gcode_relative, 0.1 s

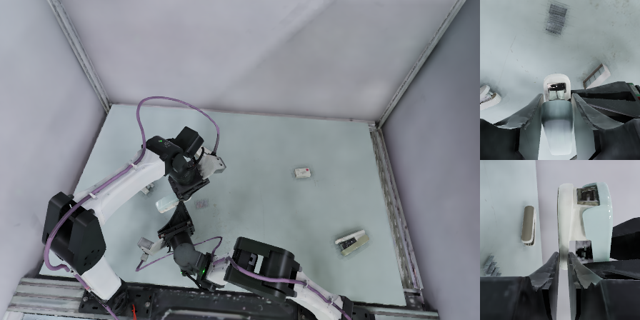R 266 163 109, 86 52 0, 1 -1 100, 9. L 300 147 138, 15 -19 -97, -84 -53 -2, 28. Camera -84 -28 938, 54 2 -84, 7 -100 2

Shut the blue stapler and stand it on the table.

T1 G91 G1 X0.0 Y0.0 Z0.0 A0.0 B0.0 C0.0 S0.0
T2 G91 G1 X0.1 Y0.3 Z0.5 A0.0 B0.0 C0.0 S24.0
